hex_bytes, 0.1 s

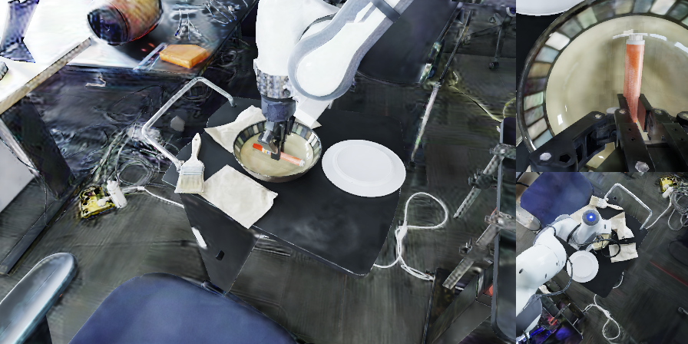R 33 513 576, 0 100 -1, -51 0 -86, 15. Camera 553, -2 71 71, 100 2 0

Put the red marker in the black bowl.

8017FB7FE800800800FF6
